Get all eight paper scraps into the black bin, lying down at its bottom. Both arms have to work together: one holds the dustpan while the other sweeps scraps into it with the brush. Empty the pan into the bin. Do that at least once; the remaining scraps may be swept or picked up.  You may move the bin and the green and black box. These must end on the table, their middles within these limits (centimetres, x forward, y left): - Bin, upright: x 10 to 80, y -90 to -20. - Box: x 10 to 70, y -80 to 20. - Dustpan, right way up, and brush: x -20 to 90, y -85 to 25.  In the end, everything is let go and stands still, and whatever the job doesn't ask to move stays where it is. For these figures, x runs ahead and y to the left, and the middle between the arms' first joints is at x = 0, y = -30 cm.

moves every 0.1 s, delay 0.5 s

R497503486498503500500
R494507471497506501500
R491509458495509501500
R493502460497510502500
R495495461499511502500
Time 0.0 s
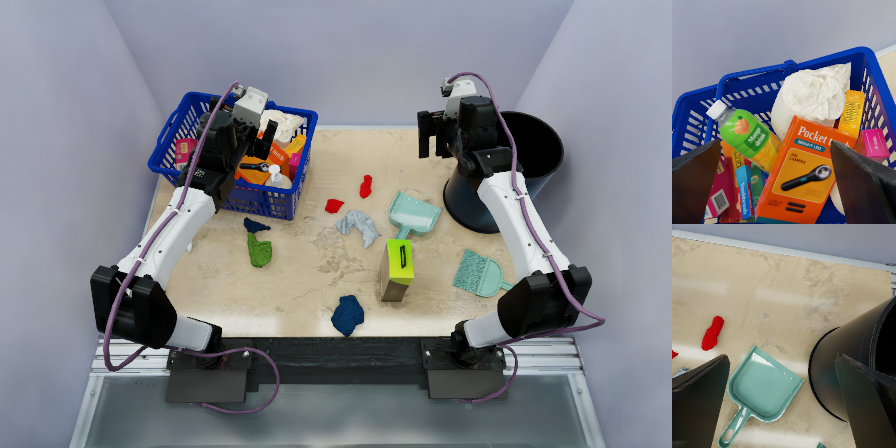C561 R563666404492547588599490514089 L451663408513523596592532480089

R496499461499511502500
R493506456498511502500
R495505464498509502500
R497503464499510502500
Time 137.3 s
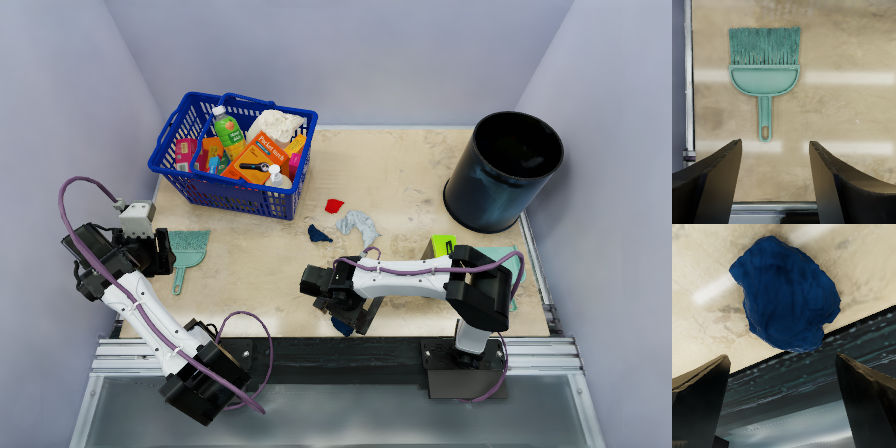C561 R508733313508599515587501451088 L402698339499572570600500502055

R498513500500500501495
R496526500501500503495
R499531500500500502494
R498528500500500501494
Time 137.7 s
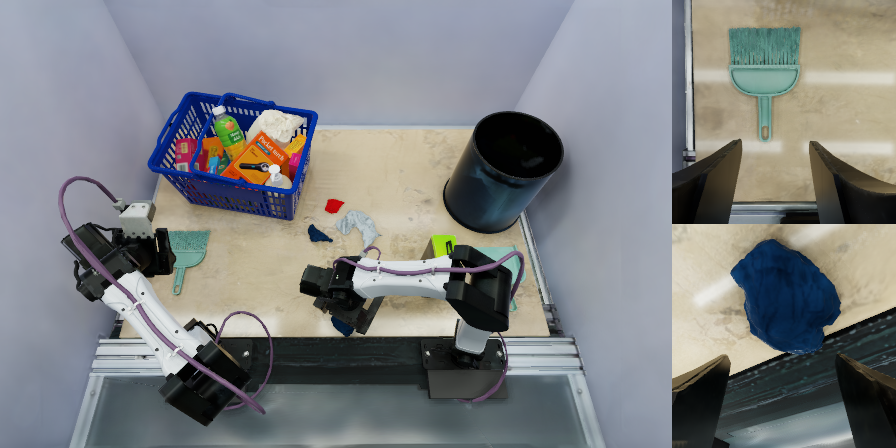C561 R508733313508598516587501451088 L402698339499572570600500502055

R494516501501500502494
R493508502501500503494
R496505501500500502494
R497504500500500501494
R497503500500500501494
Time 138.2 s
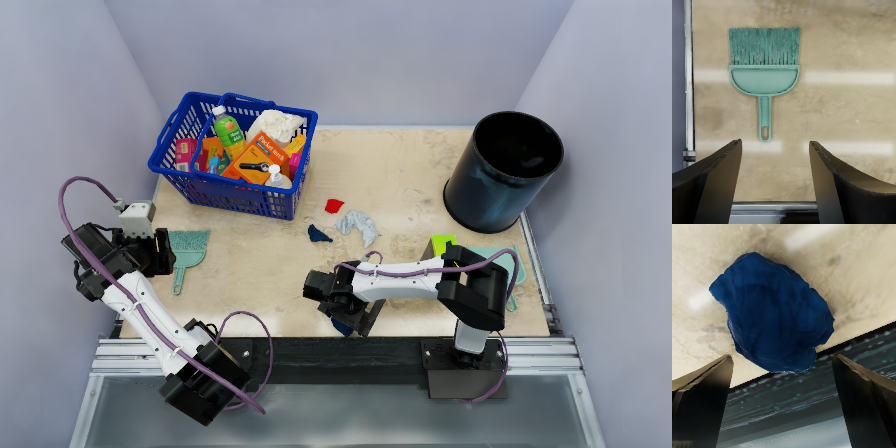C561 R510740312511598515587498451082 L402698339499572570600500502055

R497503500500500501494
R497502500500500501494
R497502500500500501494
R498502500500500501494
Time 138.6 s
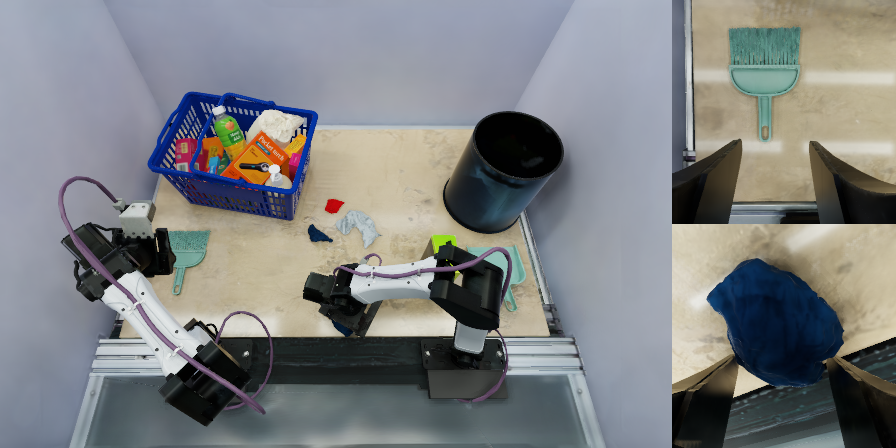C561 R510742313509598516587499451073 L402698339499572570600500502055

R499502500500500501494
R501501499500500500494
R503500499499500499495
R506490498499500497495
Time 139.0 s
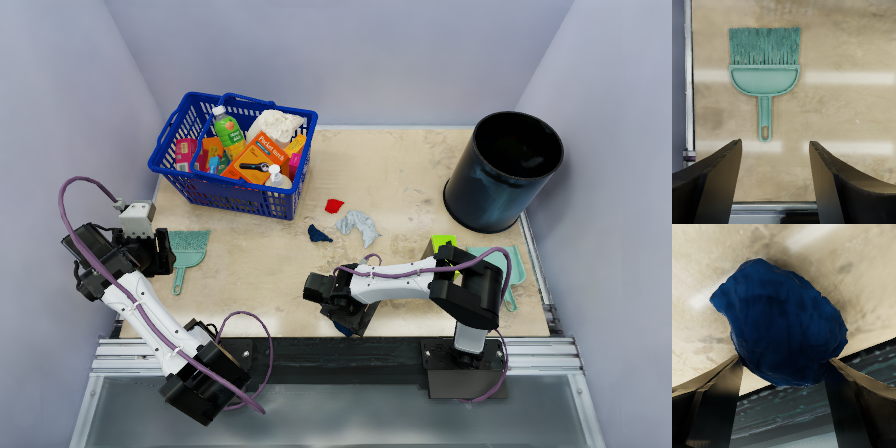C561 R509742313509598516587500451065 L402698339499572570600500502055

R508480497499499496507
R512462503500498496500
R515445508501497496500
R519431522504496497500
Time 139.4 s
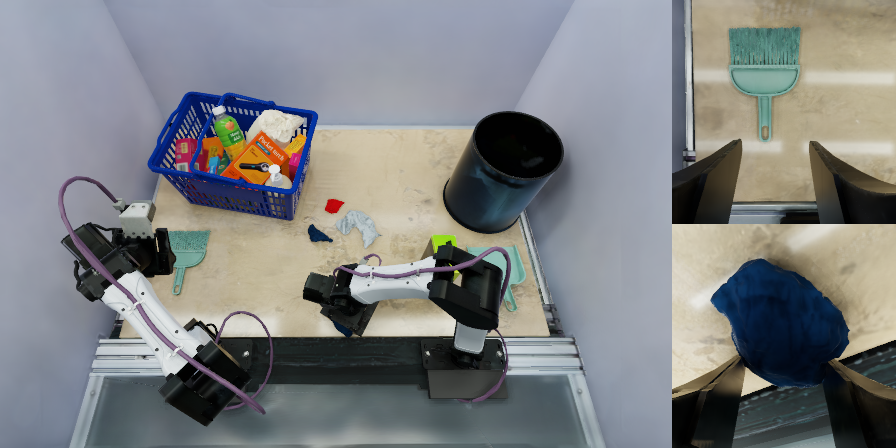C561 R509743313509598516587500451063 L402698339499572570600500502055

R526426533506495497500
R536428541507495495500
R543432542507494493500
R544433540507493493500
